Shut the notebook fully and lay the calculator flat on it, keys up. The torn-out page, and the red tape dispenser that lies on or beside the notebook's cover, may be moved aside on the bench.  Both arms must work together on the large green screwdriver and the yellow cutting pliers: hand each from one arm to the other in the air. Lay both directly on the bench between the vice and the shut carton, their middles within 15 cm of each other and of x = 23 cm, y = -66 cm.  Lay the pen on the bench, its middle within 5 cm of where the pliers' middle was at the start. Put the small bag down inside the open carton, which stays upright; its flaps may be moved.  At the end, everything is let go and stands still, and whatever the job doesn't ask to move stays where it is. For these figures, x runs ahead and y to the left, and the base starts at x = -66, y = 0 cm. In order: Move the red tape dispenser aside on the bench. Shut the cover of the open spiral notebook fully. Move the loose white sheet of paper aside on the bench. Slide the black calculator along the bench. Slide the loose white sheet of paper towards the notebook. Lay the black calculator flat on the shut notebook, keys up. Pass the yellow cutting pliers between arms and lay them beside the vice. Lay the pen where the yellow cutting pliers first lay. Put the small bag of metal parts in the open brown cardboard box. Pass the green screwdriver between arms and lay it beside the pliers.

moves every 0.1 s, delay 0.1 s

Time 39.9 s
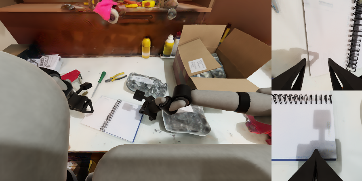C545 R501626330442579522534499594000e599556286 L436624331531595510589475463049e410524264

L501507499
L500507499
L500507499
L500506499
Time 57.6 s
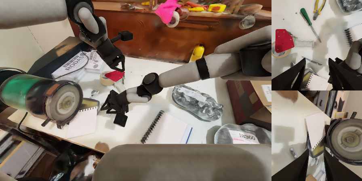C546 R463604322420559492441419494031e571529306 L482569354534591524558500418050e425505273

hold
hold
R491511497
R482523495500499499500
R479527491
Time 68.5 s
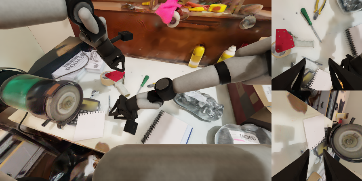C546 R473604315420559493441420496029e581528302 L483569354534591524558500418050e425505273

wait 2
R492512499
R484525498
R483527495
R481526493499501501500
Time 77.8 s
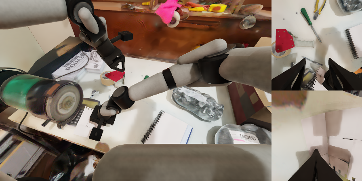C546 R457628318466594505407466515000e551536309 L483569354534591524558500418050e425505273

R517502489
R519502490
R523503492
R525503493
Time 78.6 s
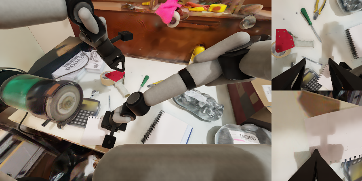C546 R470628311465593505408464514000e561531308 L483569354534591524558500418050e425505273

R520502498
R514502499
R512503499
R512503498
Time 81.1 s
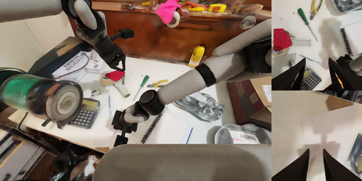C546 R479618308465594505408465516036e569520303 L483559346535591523556499417050e423497268

R496492507493511503523 L498479483
R496494508492511503511 L500478483
R491491513491513504500 L501475477
R492491513494511504500 L501478481
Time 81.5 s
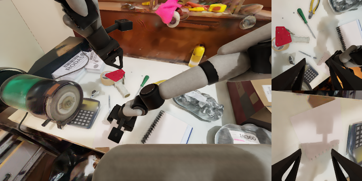C546 R477614310461592501413463532065e571521303 L482551338534591524557500418050e422493260

R495494514493512503500 L500487493
R492492515490515505500 L500498497
R490490520490518506500 L501500498
R492492519490518505500 L501499498
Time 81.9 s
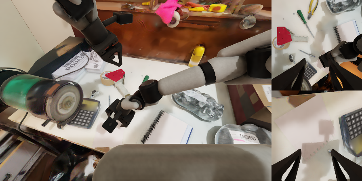C546 R474612315455589498423463551065e573526303 L482546335534591525557502418050e422491256

R491492517489517505500
R489490519489517505500
R490491519488516505500
R491491517487516505500
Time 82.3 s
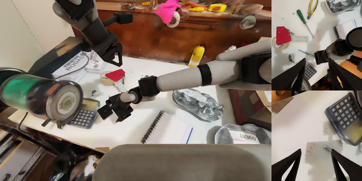C546 R471610321449586495439468572065e574531303 L483547335534591525557501418050e422491256

R491491516486516504500
R490491516486515504500
R489491517486514504500
R489490516486515504500
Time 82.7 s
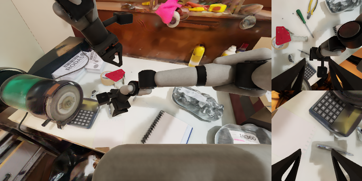C546 R468608327443582491457480588065e574537304 L483547335534591524557501418050e422491256

R488489516486515504500e494518502
R487489518487515504500e492518502
R488491516485514504500
R489491514484513503500
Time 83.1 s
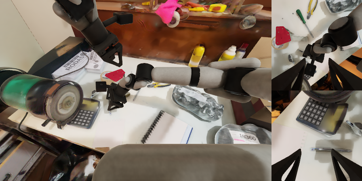C546 R464605334437577488477496597065e572543305 L483547335534591524557501418050e422491256

R490490514484513503500
R490489512484512503500
R490490512484512503500
R490490513484513503500
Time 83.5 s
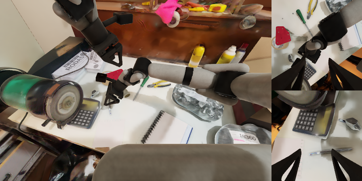C546 R461603339433572484494517598065e567548306 L483547335534591524557501418050e422491256

R490490513485512503500
R491491511488510503500
R492492510490508502500
R494493509491507502500
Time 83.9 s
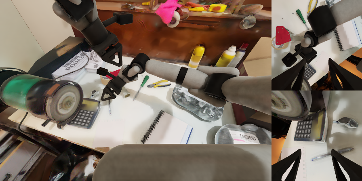C546 R458601343428567481507535594065e563551306 L483547335534591524557501418050e422491256

R494492509492507502500
R495492508493507502500
R495492508493506502500
R495493507494505502500
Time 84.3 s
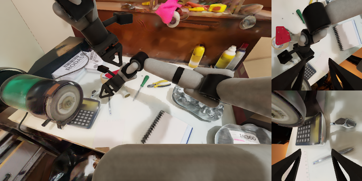C546 R456600345426564480514544589065e560552307 L483547335534591524557501418050e422491256

R497494506496503501500
R498494503
R499494503
R499494503e501503499
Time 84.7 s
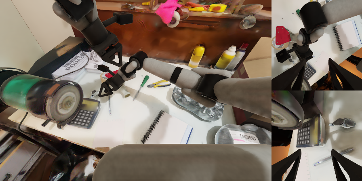C546 R455600346425563480517547587065e558553307 L483547335534591524557500418050e422491256

R499494503e501503499
R499494502
R500496500
R500496500
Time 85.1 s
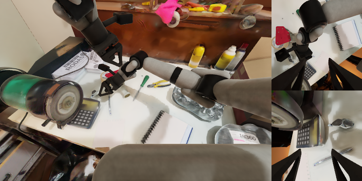C546 R456600347425563480517548586065e558553307 L483547335534591524557500418050e422491256

R500497501
R499497500
hold
hold
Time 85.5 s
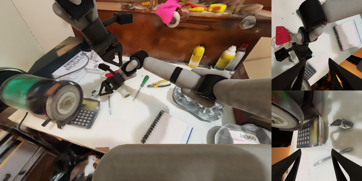C546 R456599347425563480517548586065e558553307 L483547335534591524557500418050e422491256

hold
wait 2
R491511497
R483523495
R479527493
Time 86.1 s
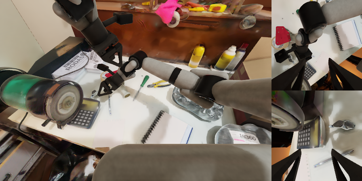C546 R453600347424562480517548586065e556554306 L483547335534591524557500418050e422491256

R480530492
R478529493
R482522493
R486518493
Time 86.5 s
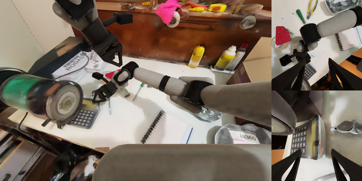C546 R445611344424562480517549586065e548558305 L483547335534591524557500418050e422491256

R487517497
R491512497
R495508495
R498506499
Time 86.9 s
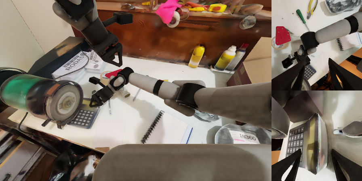C546 R441616343424562480517549586065e543559304 L483547335534591524557500418050e422491256

R499506500501500500487
R500506499500500500487
R501505499500500500460
R502504499500500499460
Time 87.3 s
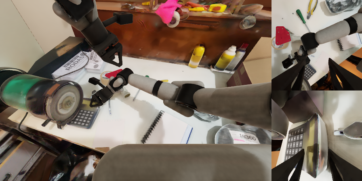C546 R440617343424561480517549586046e543560304 L483547335534591524557500418050e422491256

R502504499501500499460
R502503500501500499460
R502504500500500499460
R502498499
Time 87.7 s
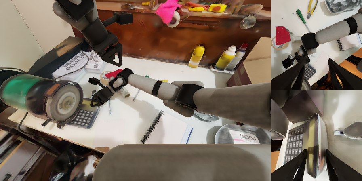C546 R440617343424561480517549586040e543560304 L483547335534591524557501418050e422491256

R503491499
R510488498
R515484498
R511490500500500500462
R505496501500501500464
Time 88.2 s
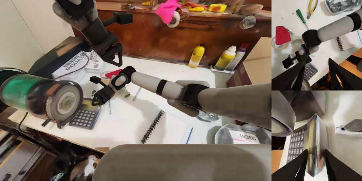C546 R443614342424562480517548586035e547560304 L483547335534591524557500418050e422491256

R500497500500500500467
R500497500500500500468
R500497500500500500468
R500498500
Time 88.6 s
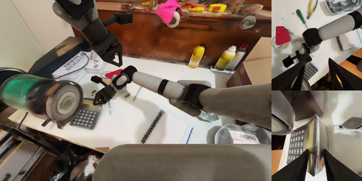C546 R444614342424562481518548586033e548560304 L483547335534591524557500418050e422491256

R499497499
R499497500
R500498500
R500498500
R499498500
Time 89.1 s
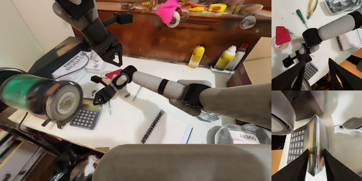C546 R444613342424562481518548586033e548560304 L483547335534591524557500418050e422491256

hold
hold
R515495498
R529490495
R524494498500500500469
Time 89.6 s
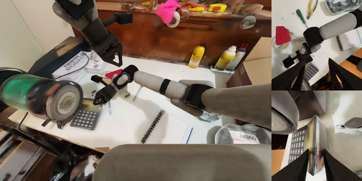C546 R447611340424562480516548586030e551560304 L483547335534591524557500418050e422491256

R526492499500501499472
R530480494500500500473
R539471492500503500475
R546473497501507499488
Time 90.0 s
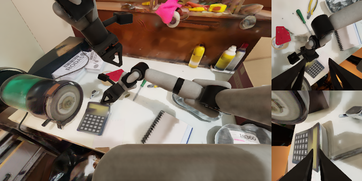C546 R457605337424561480516549586006e564560303 L483547335534591524557500418050e422491256

R544480495500507498500
R538487493499506498500
R500500500500500500500
R500500500500500500500
